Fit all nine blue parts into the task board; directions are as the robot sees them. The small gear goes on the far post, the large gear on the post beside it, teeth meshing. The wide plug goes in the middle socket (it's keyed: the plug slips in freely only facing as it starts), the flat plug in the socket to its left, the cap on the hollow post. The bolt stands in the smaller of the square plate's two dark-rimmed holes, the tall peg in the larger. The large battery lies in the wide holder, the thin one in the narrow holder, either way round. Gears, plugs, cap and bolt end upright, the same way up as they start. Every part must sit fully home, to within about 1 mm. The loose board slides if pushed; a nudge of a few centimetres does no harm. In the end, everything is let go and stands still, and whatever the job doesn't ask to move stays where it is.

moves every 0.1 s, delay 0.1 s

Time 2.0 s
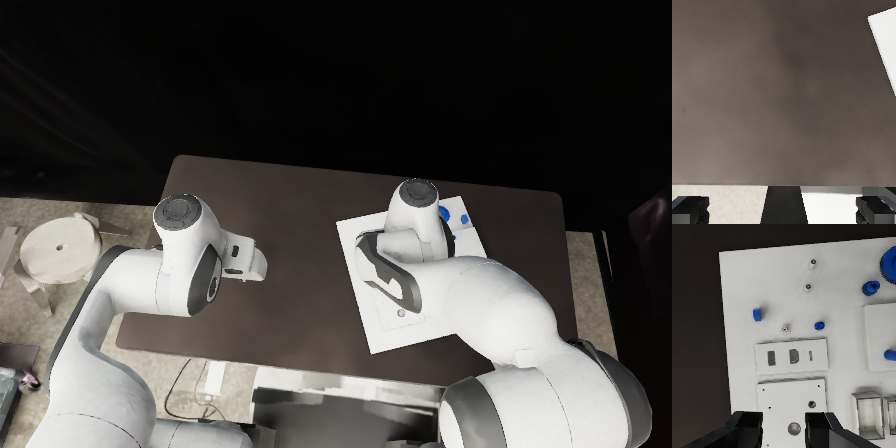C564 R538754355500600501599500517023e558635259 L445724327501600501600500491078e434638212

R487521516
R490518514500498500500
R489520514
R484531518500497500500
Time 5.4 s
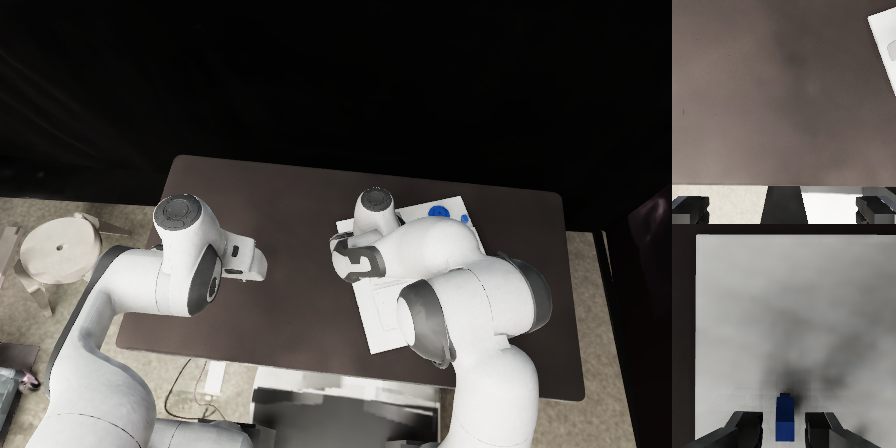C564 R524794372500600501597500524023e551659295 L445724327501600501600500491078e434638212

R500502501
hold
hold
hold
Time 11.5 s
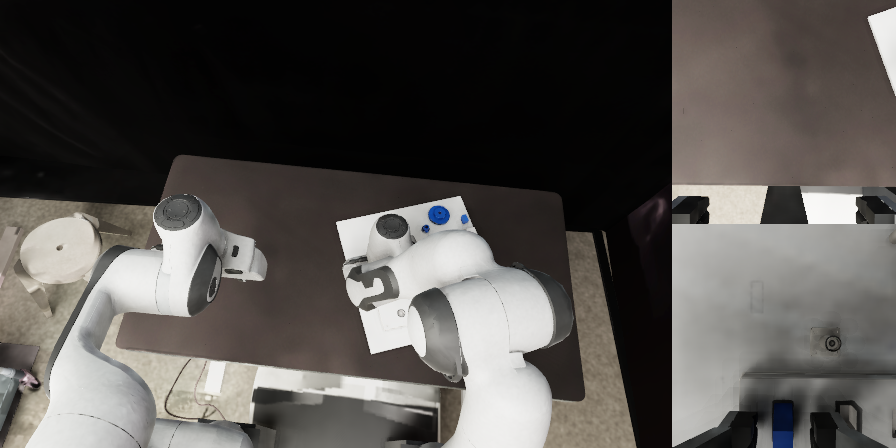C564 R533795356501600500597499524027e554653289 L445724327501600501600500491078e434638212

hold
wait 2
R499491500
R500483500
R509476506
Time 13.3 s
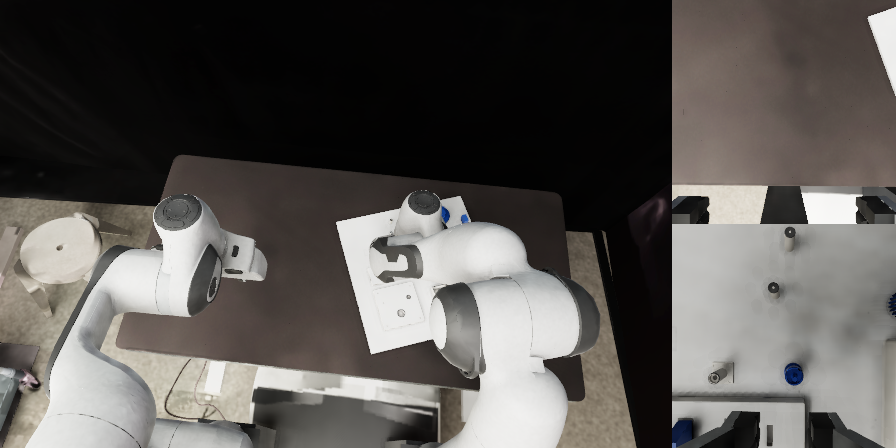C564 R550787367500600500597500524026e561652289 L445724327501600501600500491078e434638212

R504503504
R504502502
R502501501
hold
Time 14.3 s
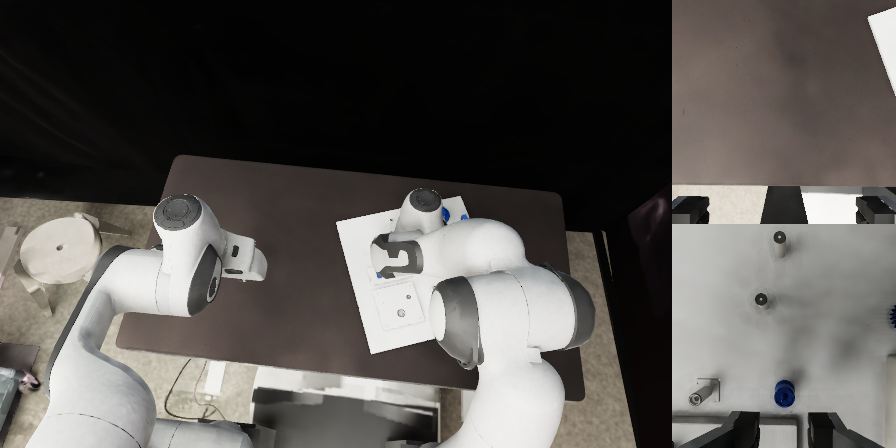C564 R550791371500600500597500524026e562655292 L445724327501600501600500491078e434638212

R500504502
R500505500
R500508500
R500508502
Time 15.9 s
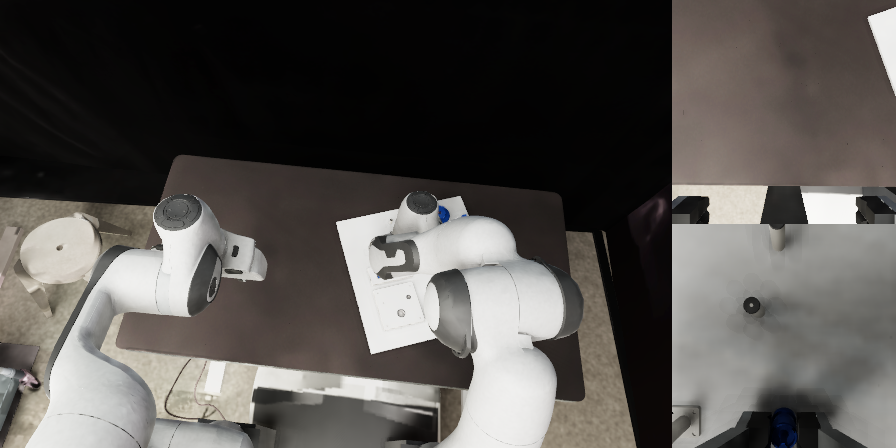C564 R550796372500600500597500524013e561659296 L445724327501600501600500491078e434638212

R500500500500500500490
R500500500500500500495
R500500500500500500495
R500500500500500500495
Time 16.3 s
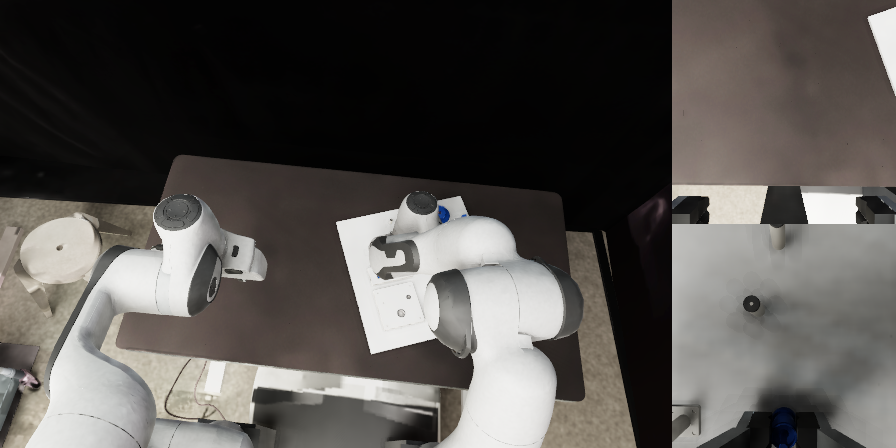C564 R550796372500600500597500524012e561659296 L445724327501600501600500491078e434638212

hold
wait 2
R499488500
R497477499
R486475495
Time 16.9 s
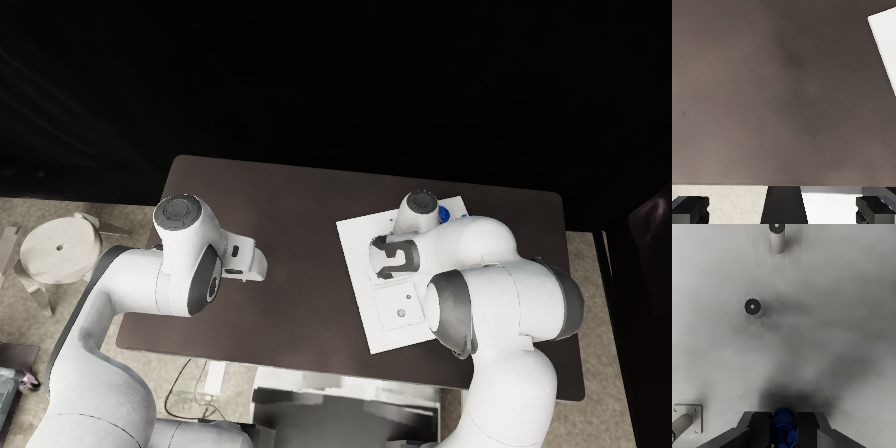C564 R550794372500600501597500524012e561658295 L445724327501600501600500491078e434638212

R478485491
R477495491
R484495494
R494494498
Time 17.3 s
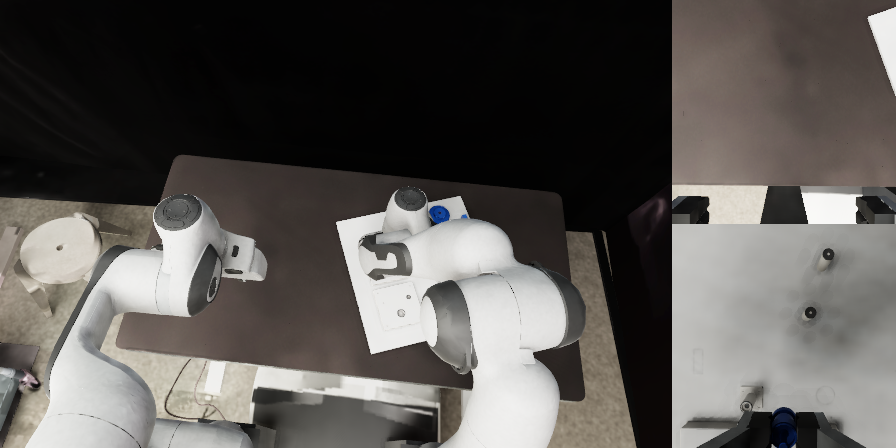C564 R542788370500600500597500524012e558654291 L445724327501600501600500491078e434638212

R494501497
R493507497
R492508498
R494506499
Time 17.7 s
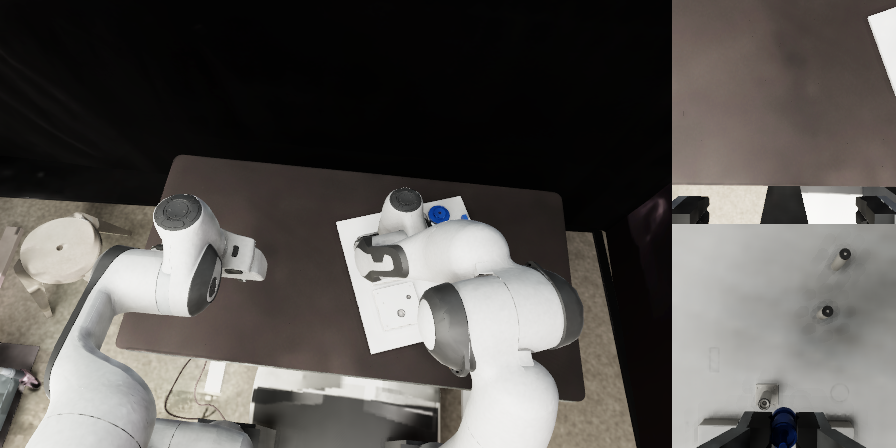C564 R539788369500600500597500524012e557654290 L445724327501600501600500491078e434638212

R496505499
R495506499
R494506499
R496504500
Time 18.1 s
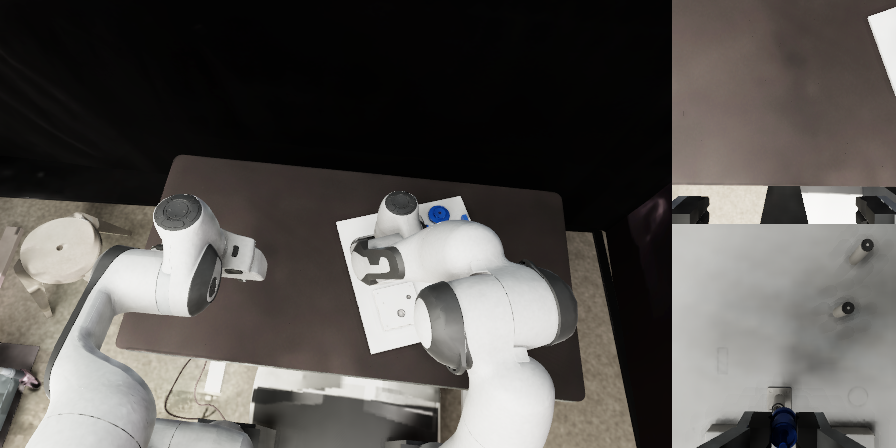C564 R537791368500600500597500524012e556655291 L445724327501600501600500491078e434638212

R499502501
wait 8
R500501500
R500502501
R500503501
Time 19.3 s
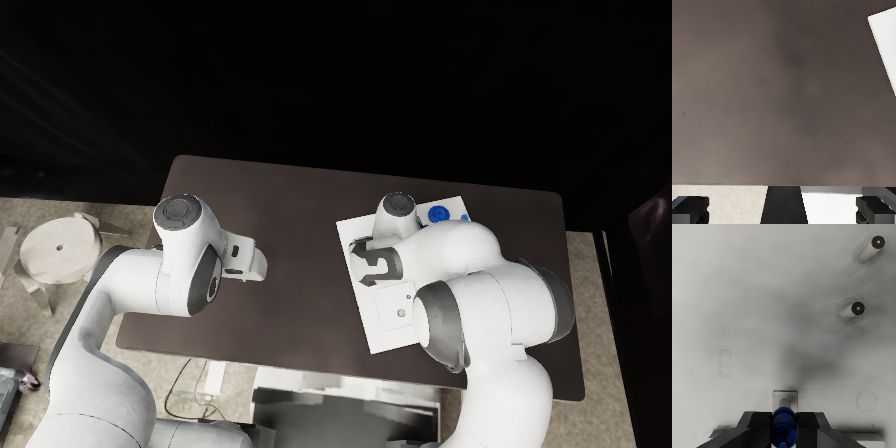C564 R536792368500600500597500524012e556655292 L445724327501600501600500491078e434638212

R500503500
R500502500
R500502500
hold
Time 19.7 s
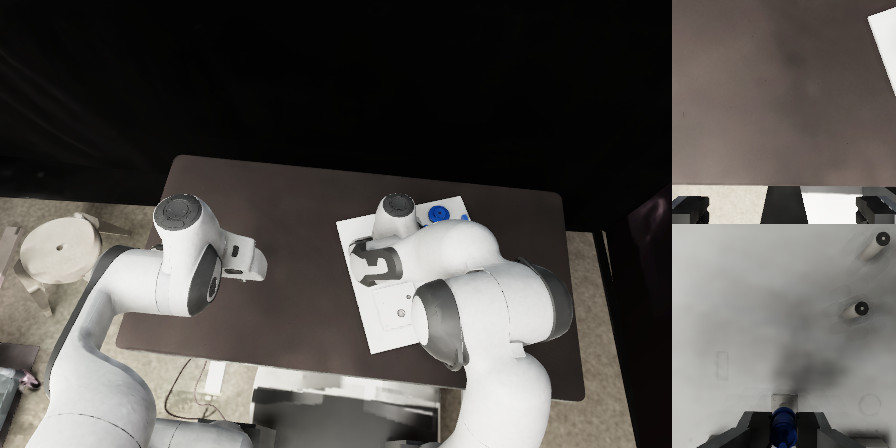C564 R536793368500600500597500524012e556656293 L445724327501600501600500491078e434638212

hold
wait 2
R500502500
R500503500
R500503500
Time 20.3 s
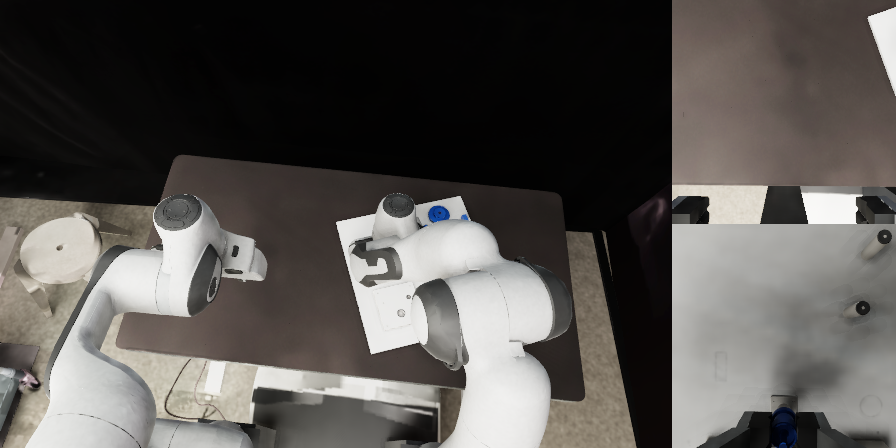C564 R536793368500600500597500524012e556656293 L445724327501600501600500491078e434638212

hold
hold
hold
R500500500500500500534
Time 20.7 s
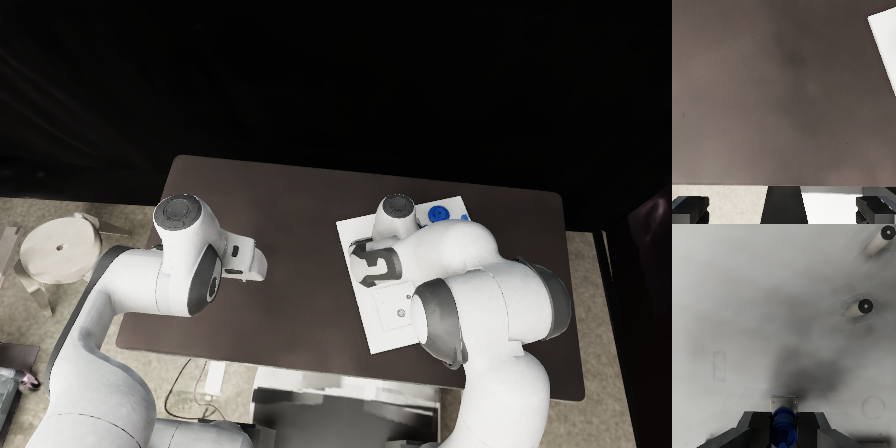C564 R536794368500600500597500524012e556657293 L445724327501600501600500491078e434638212

R500500500500500500534
R500500500500500500526
R500500499500500500505
hold
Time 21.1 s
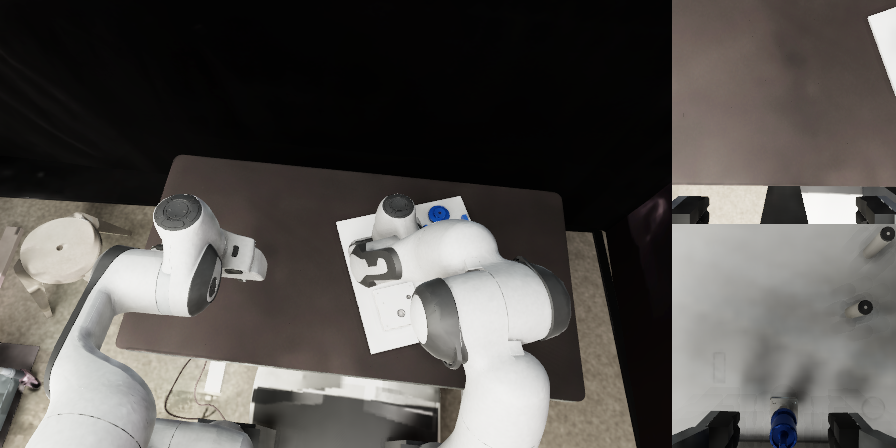C564 R536794368500600500597500524048e556657293 L445724327501600501600500491078e434638212

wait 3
R500491500
R500483500
R509478506
R517480512
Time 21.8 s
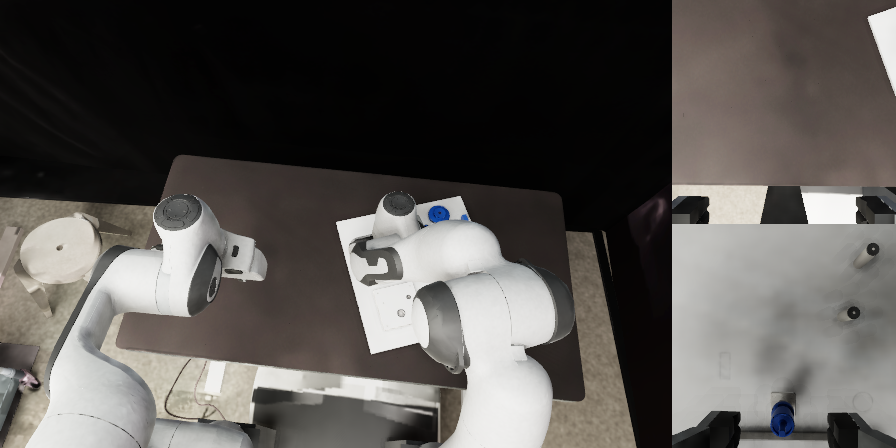C564 R537789369500600501597499524047e556655292 L445724327501600501600500491078e434638212

R527490519
R528497522
R524502521
R524502521
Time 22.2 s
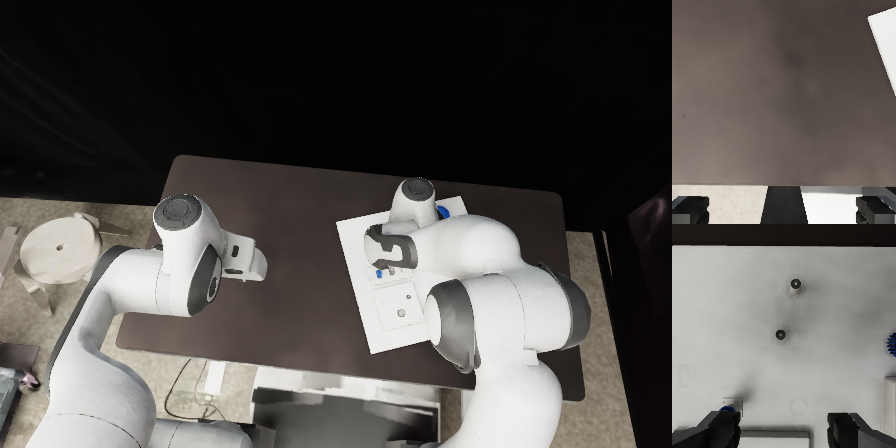C564 R547785376501600501597499524047e560654291 L445724327501600501600500491078e434638212

R526500522
R526499522
R527501522
R526501522
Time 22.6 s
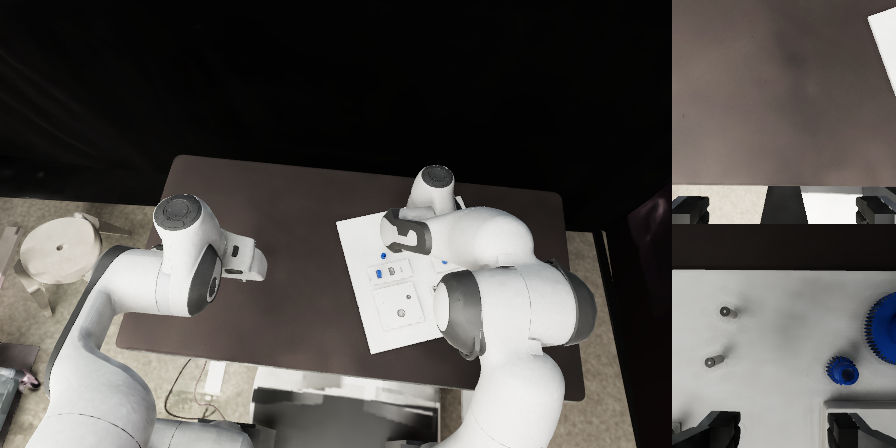C564 R559785384501600501597499524047e565658295 L445724327501600501600500491078e434638212

R526501521
R524500521
R520501518
R517501515
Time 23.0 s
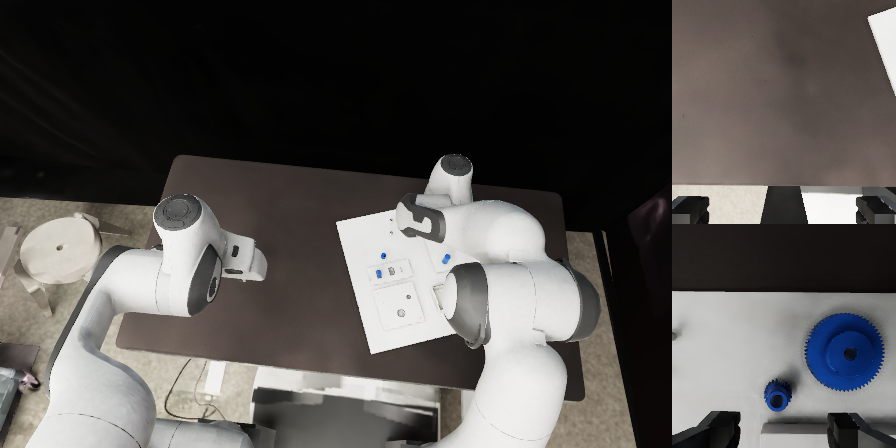C564 R570786392501600501597499524047e569662298 L445724327501600501600500491078e434638212

R514501512
R509501508
R507503507
R506505505
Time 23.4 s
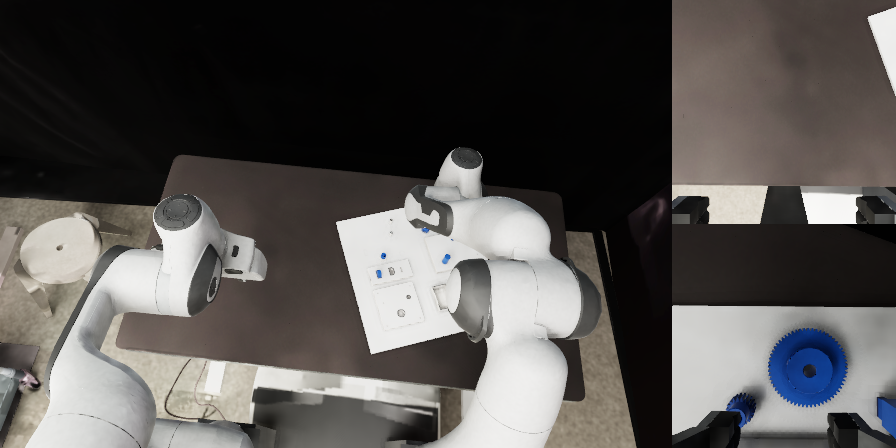C564 R575786396501600501597499524047e571665300 L445724327501600501600500491078e434638212

R506505505
R505504505
R504503505
R504504505
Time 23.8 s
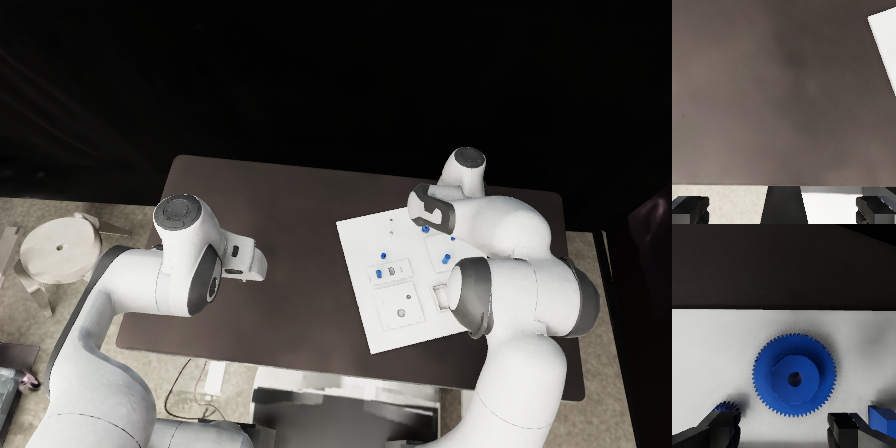C564 R578788397501600501597499524047e572667301 L445724327501600501600500491078e434638212

R505504504
R503502503
hold
hold
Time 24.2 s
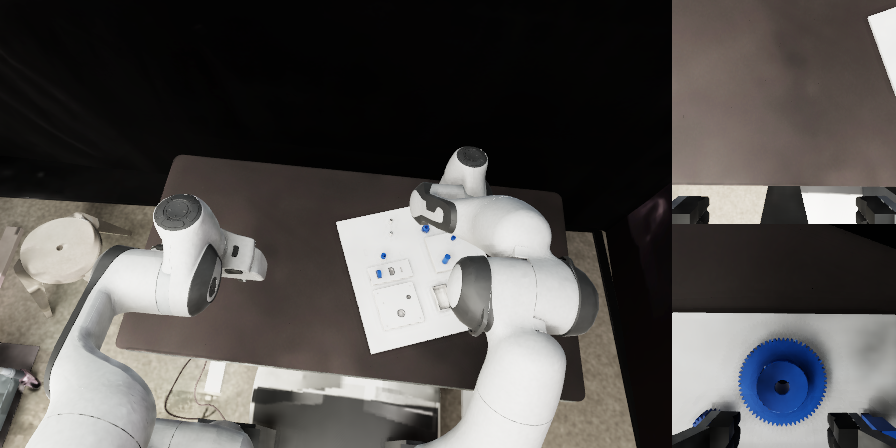C564 R579789399501600501597499524047e573669302 L445724327501600501600500491078e434638212

hold
hold
R498503505
R497506508
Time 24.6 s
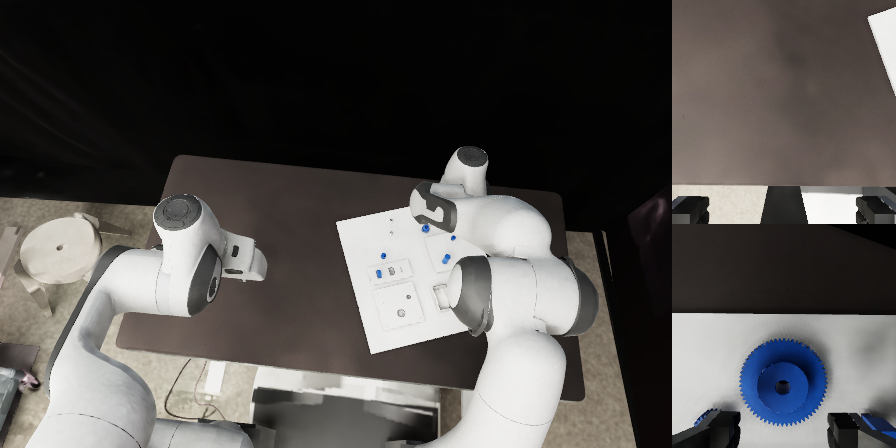C564 R579789399500600501597500524047e573669303 L445724327501600501600500491078e434638212

R497508509
R498505505
R500503502
R500504501
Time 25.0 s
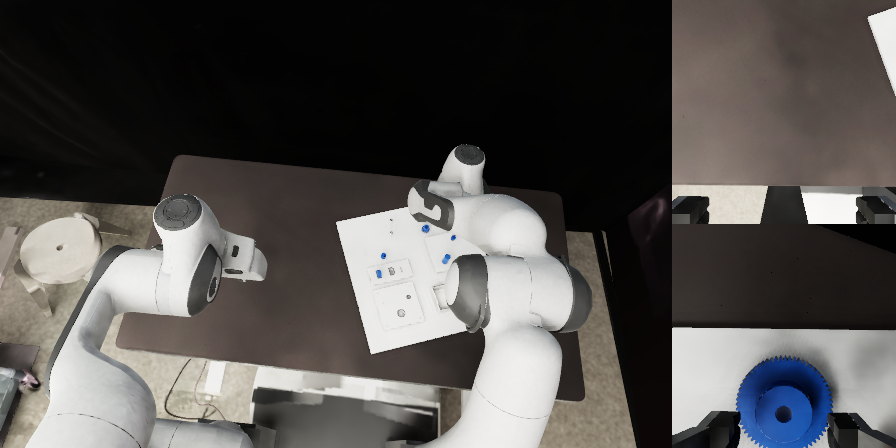C564 R578792402500600500597500524047e573673305 L445724327501600501600500491078e434638212

R500507502
R500508502
R499508502
R500504501
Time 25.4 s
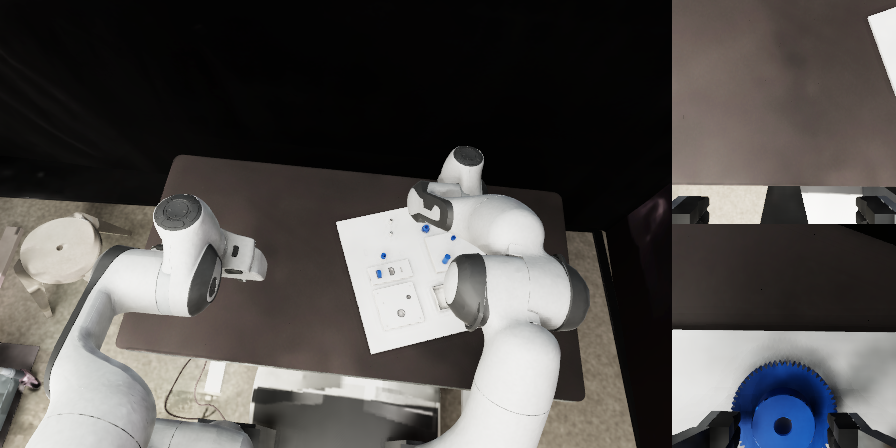C564 R578794402500600500597500524047e573674305 L445724327501600501600500491078e434638212

hold
hold
hold
hold
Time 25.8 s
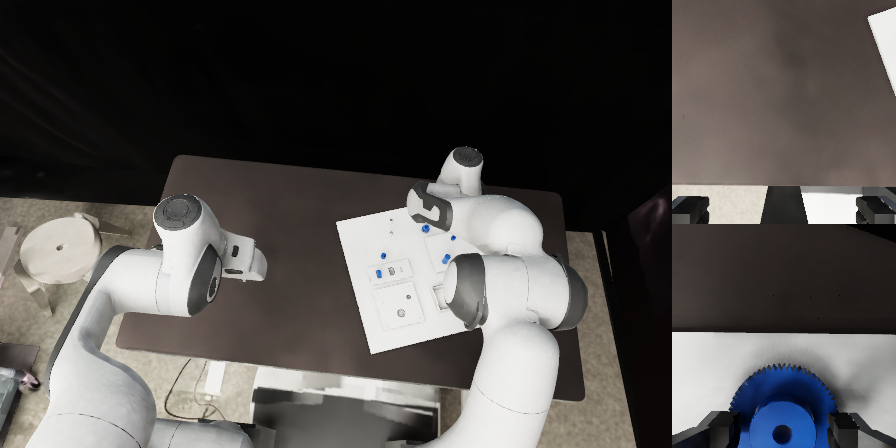C564 R578795402500600500597500524047e573675306 L445724327501600501600500491078e434638212

hold
R500500500500500500491
R500500500500500500491
R500500500500500500483
R500500500500500500483
R500500500500500500483
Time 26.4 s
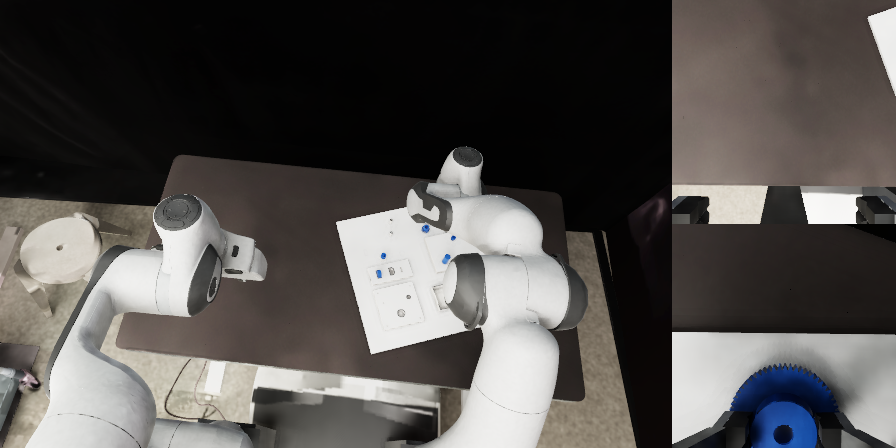C564 R578795402500600500597500524033e573675306 L445724327501600501600500491078e434638212

R500500500500500500491
R500500500500500500491
R500500500500500500491
hold
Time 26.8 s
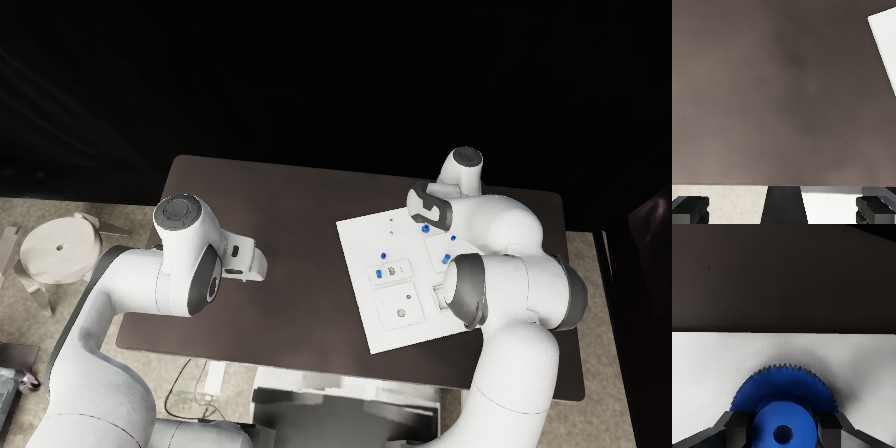C564 R578795402500600500597500524033e573675306 L445724327501600501600500491078e434638212

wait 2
R499490499
R497481499
R486474493
R475475487
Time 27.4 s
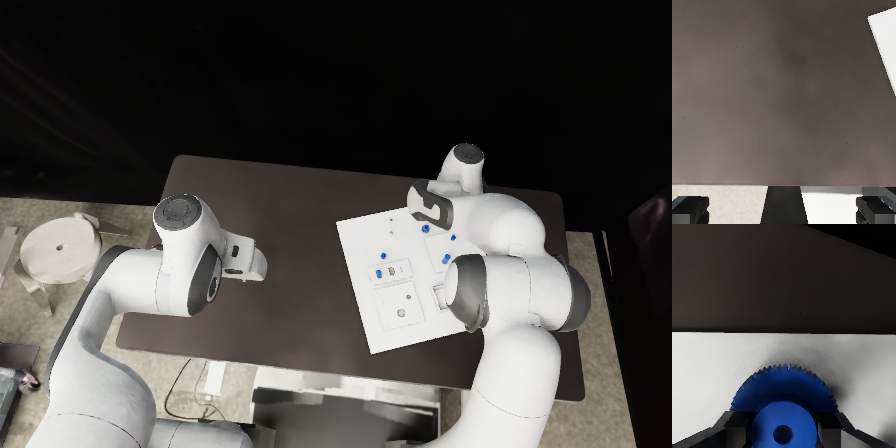C564 R577790402500600501597500524033e572672304 L445724327501600501600500491078e434638212

R468486483
R468492483
R474498486
R473499486
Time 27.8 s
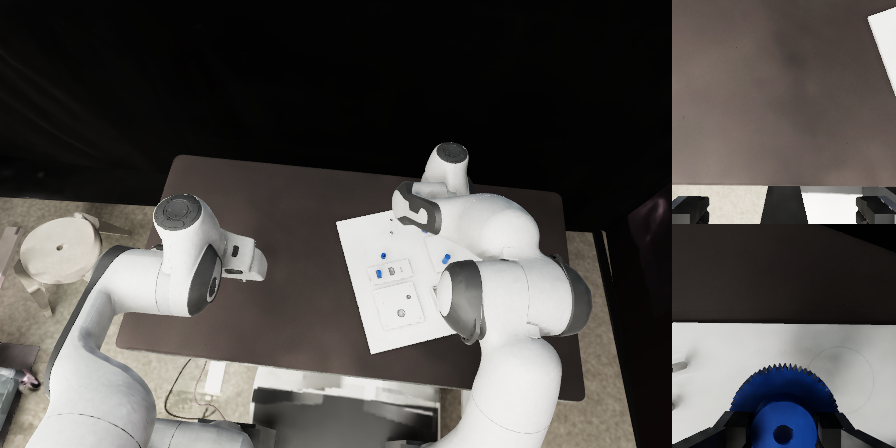C564 R565784396500600500597500524033e567664300 L445724327501600501600500491078e434638212

R471499486
R471500486
R475502487
R480502490
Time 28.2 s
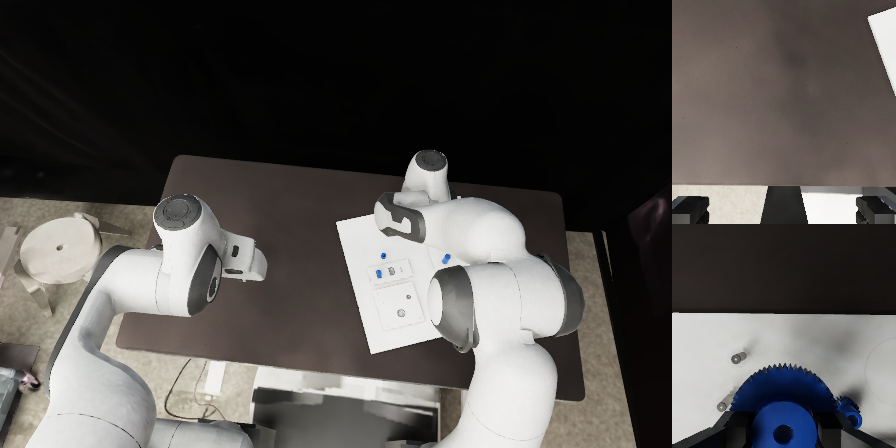C564 R553784391500600500597500524033e563661298 L445724327501600501600500491078e434638212

R482503491
R484502493
R490501495
R495504497
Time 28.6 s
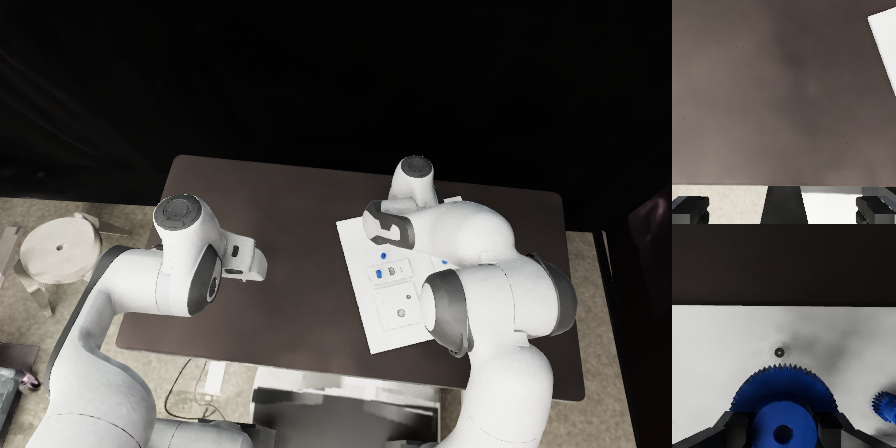C564 R545785388500600500597500524033e560660297 L445724327501600501600500491078e434638212

R496506498
R495508498
R495507499
R497507500
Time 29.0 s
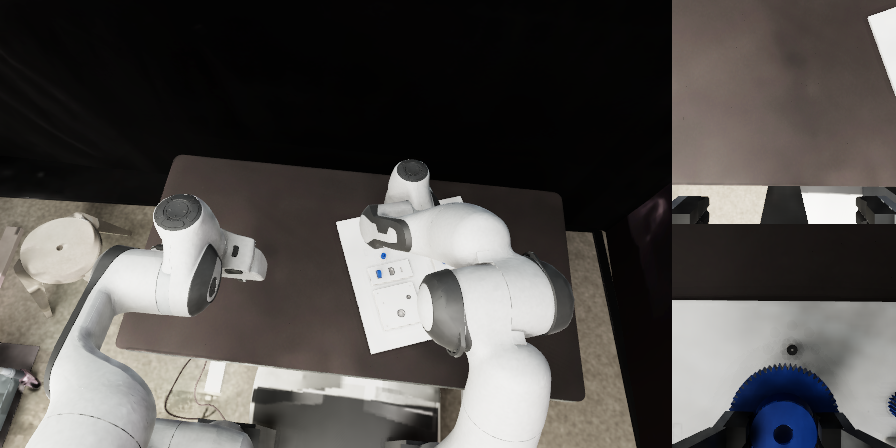C564 R544787387500600500597500524033e559661297 L445724327501600501600500491078e434638212

R497507500
R497506500
R498503500
hold
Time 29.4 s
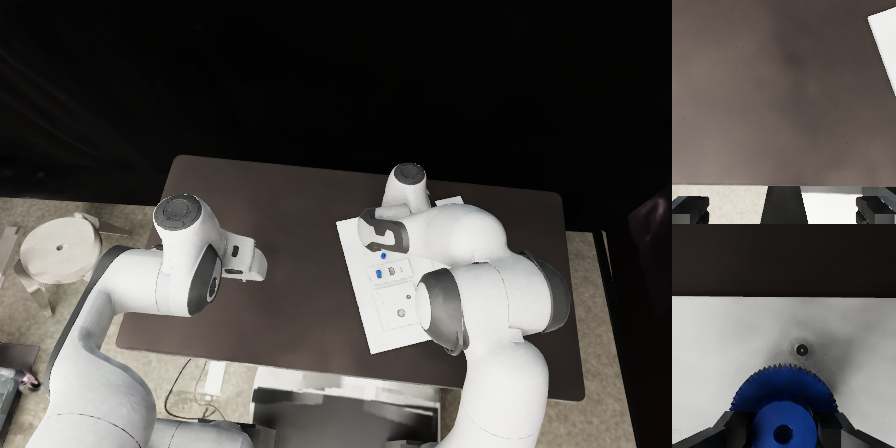C564 R542789386500600500597500524033e559662298 L445724327501600501600500491078e434638212

hold
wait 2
R500501501
R500503501
R500503500
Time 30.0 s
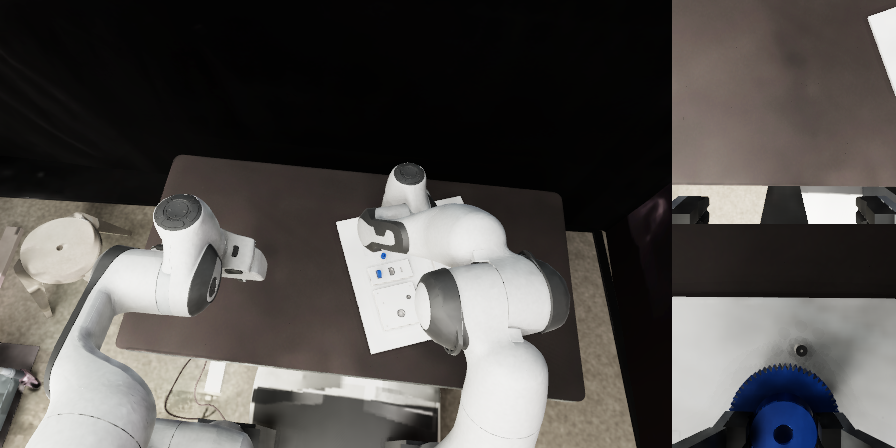C564 R542789386500600500597500524033e558662298 L445724327501600501600500491078e434638212

R500503501
R500502501
R500503501
R500503500
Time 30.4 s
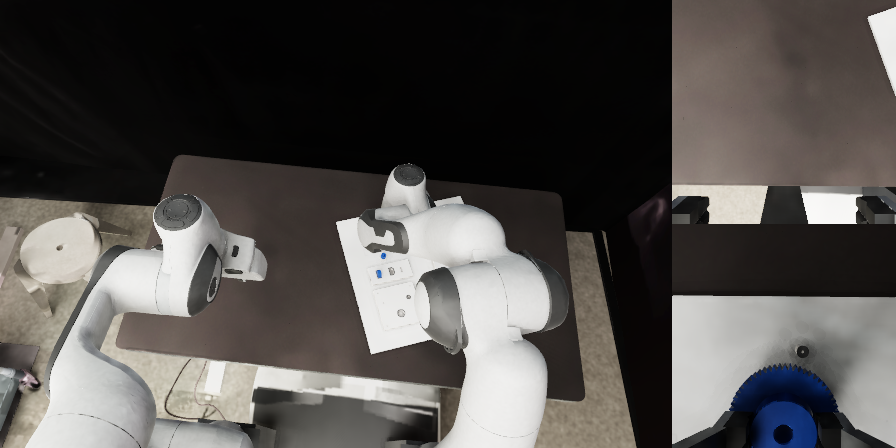C564 R542790386500600500597500524033e558663299 L445724327501600501600500491078e434638212

hold
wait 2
R500502501
R500505501
R500507501
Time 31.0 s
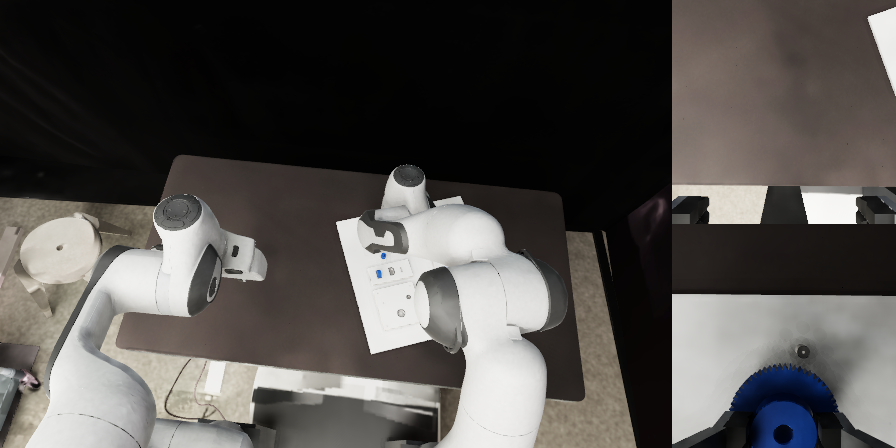C564 R542791386500600500597500524033e558663299 L445724327501600501600500491078e434638212

R500507500
R500506500
R500506501
R500505501
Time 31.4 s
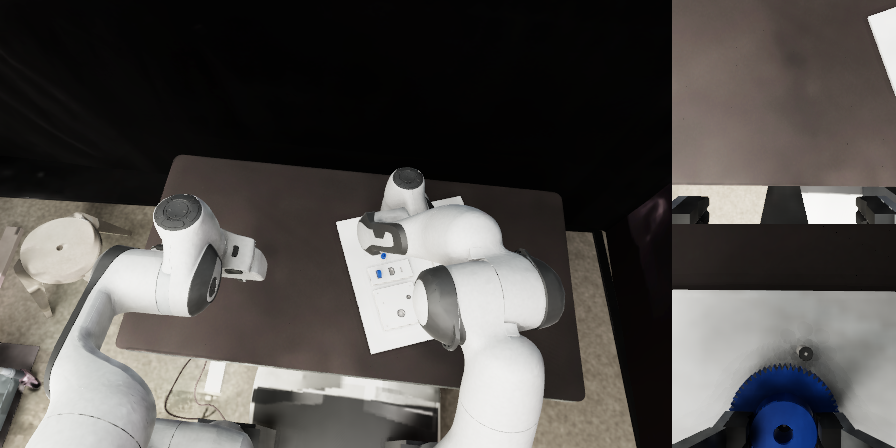C564 R542794386500600500597500524033e558664300 L445724327501600501600500491078e434638212

R500503501
hold
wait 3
R500500500500500500514
R500500500500500500514
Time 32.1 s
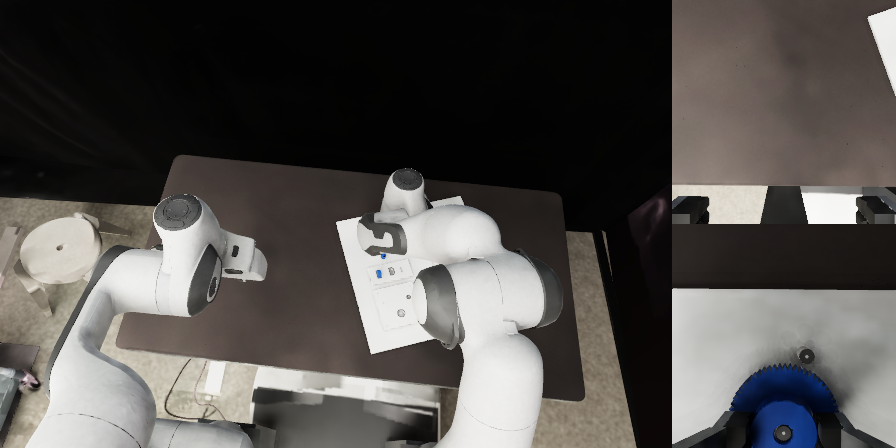C564 R542795386500600500597500524033e558665301 L445724327501600501600500491078e434638212

R500500500500500500513
hold
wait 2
R500491500
R501483500
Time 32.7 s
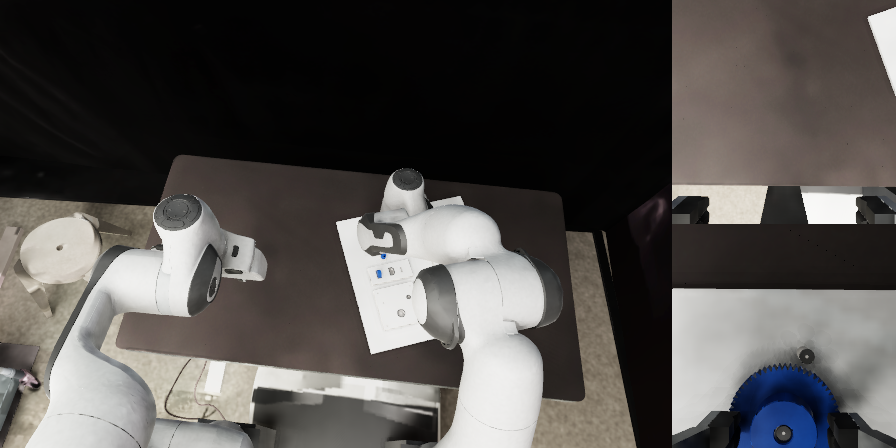C564 R542795386500600501597500524047e558665300 L445724327501600501600500491078e434638212

R516482500
R530488500
R528497500
R525499500
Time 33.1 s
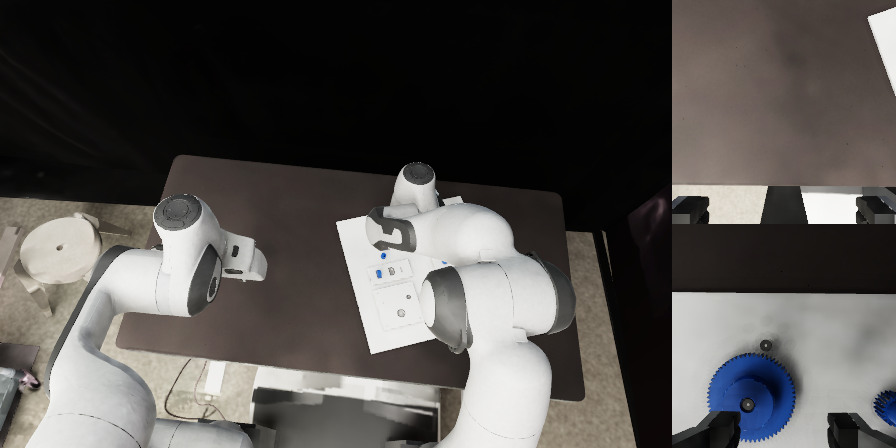C564 R550789387501600501597499524047e561662298 L445724327501600501600500491078e434638212

R519498500
R526498500
R524499501
R510499499
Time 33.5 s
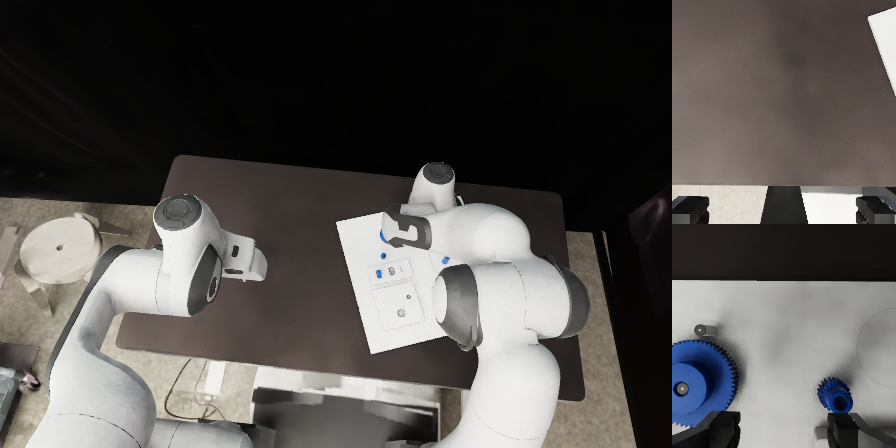C564 R560789387500600501597499524047e565662298 L445724327501600501600500491078e434638212

R507499499
R509499499
R511499500
R508499500
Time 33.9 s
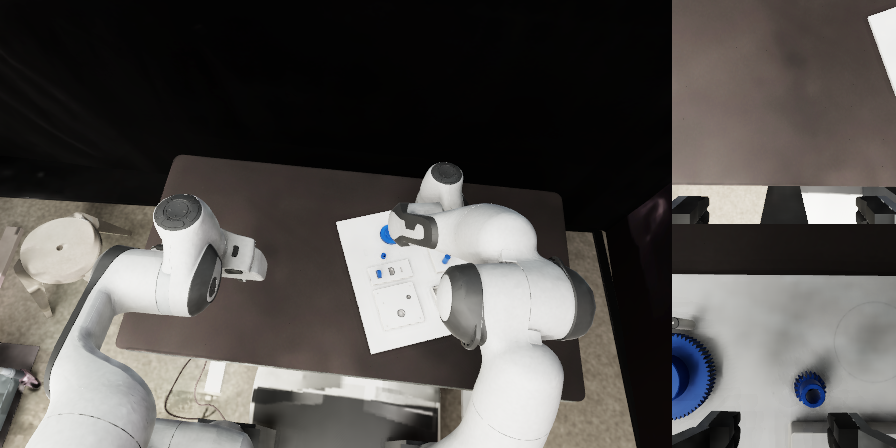C564 R564789387500600501597499524047e567662298 L445724327501600501600500491078e434638212

R506499500
R507500500
R508500500
R506500500
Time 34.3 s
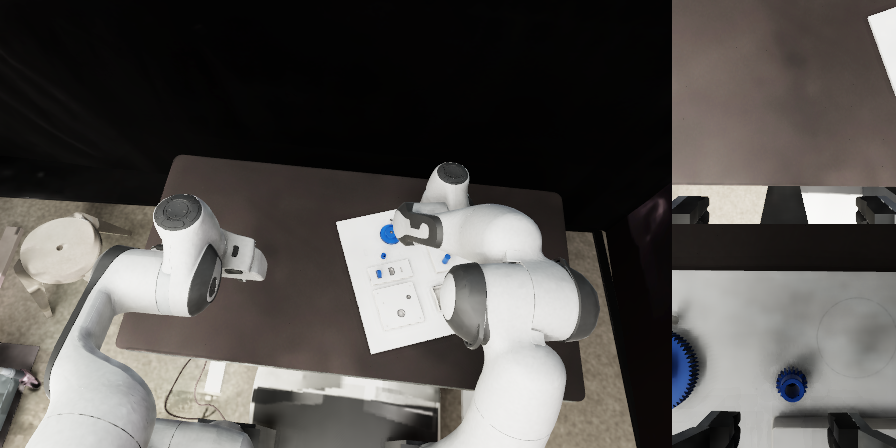C564 R568789387500600501597499524047e568662298 L445724327501600501600500491078e434638212

R502500500
hold
hold
hold
R498503504500500500491
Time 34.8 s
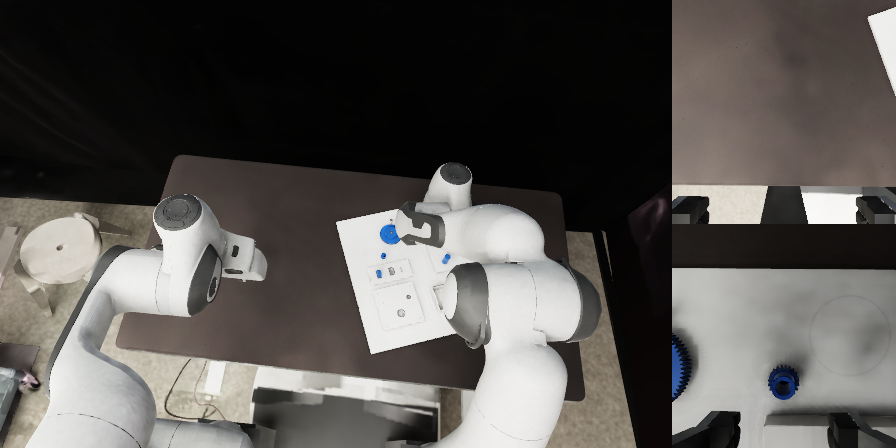C564 R569789387500600501597500524047e569662298 L445724327501600501600500491078e434638212

R497505508500500500491
R497507510500500500489
R499504505
R500503502500500500494
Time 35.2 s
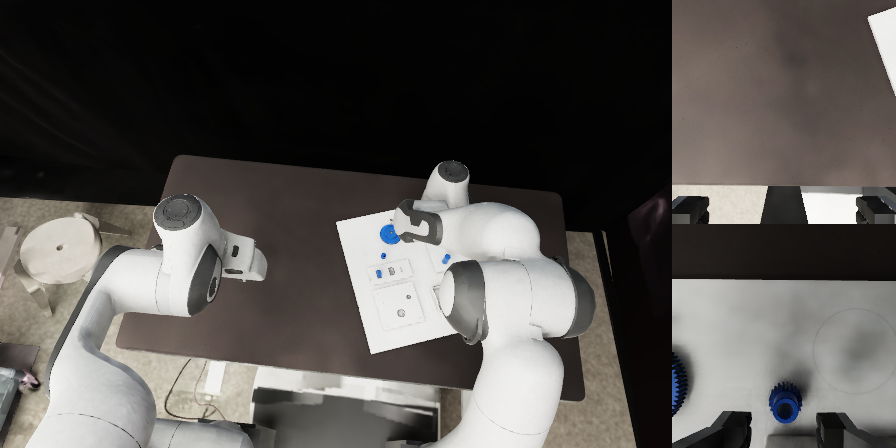C564 R568791390500600501597500524027e569664300 L445724327501600501600500491078e434638212

R500504500500500500508
R500507501
R500508502
R500507502
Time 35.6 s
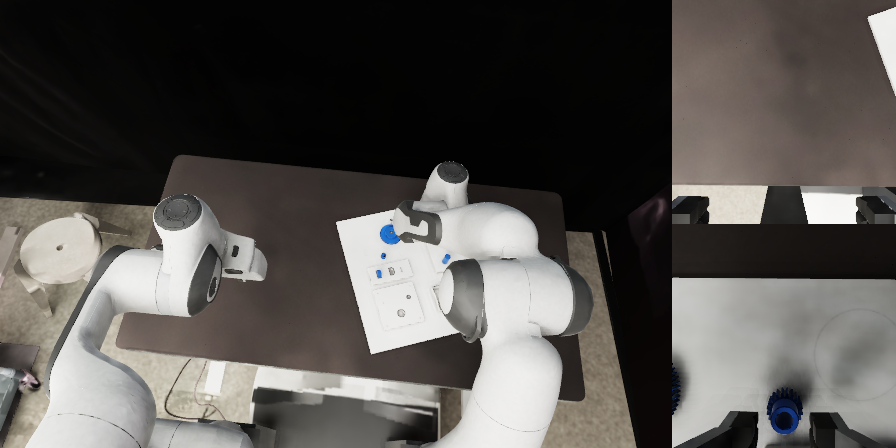C564 R568793390500600501597500524027e569666301 L445724327501600501600500491078e434638212

R500504501
hold
hold
hold
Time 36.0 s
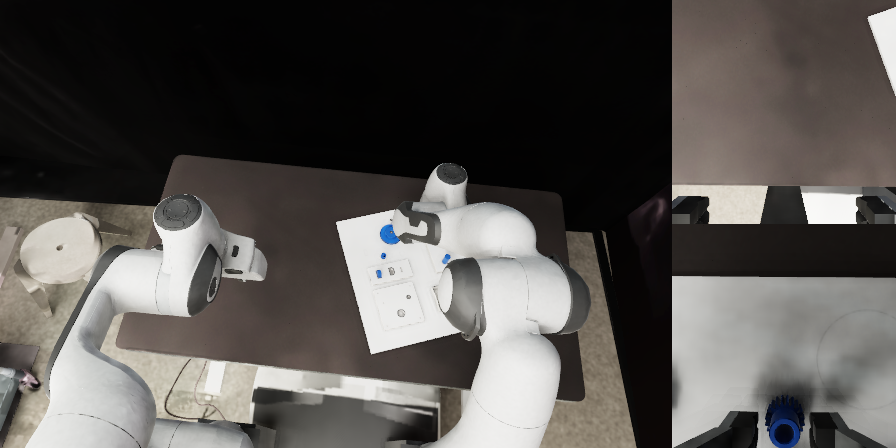C564 R567795391500600501597500524027e569667302 L445724327501600501600500491078e434638212

R500499500500500499491
R500499500500500499491
R500499500500500500485
R500500500500500500489
R501500500500500500493
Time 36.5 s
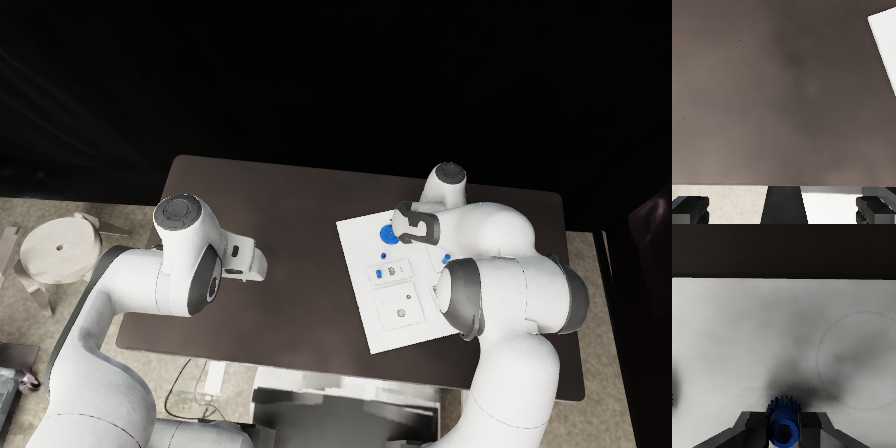C564 R568794391500600501597500524015e568667302 L445724327501600501600500491078e434638212

R499500500500500500493
R500500500500500500493
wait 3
R498490500
R495479500
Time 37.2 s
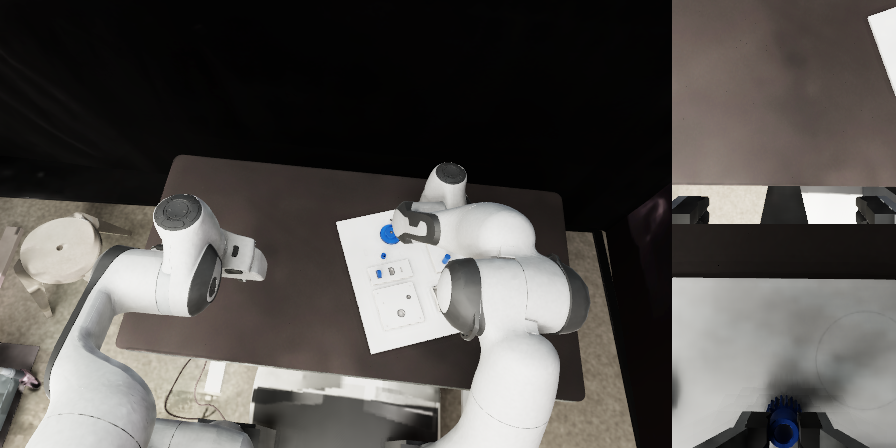C564 R567794391500600501597500524015e568666301 L445724327501600501600500491078e434638212

R482476502500497500490
R470483504500495500490
R471494505500496500490
R475498506500497500490
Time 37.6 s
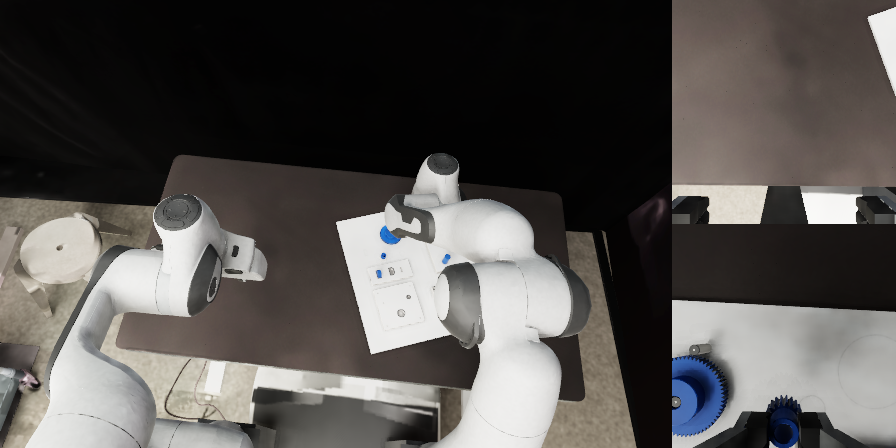C564 R559786392500600501596500529015e566663299 L445724327501600501600500491078e434638212

R479499506
R476501505500497500490
R479501504
R487500504500498500490
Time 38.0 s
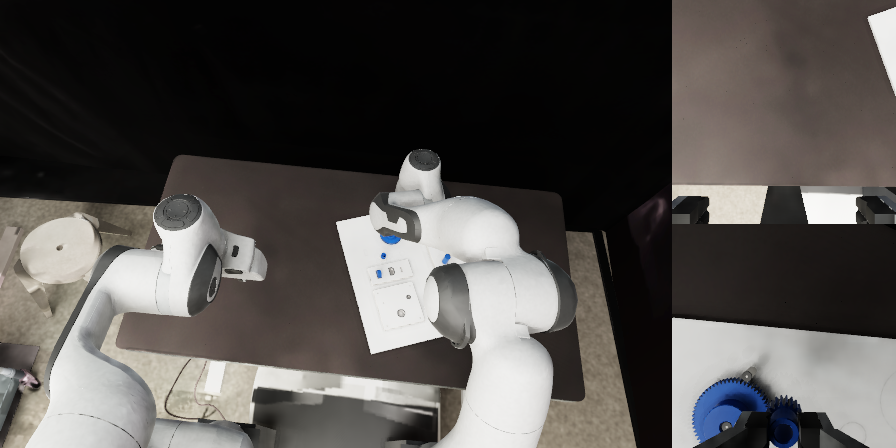C564 R550786394500600501594500533015e562664300 L445724327501600501600500491078e434638212

R491502503
R491505502
R492506502
R493505503
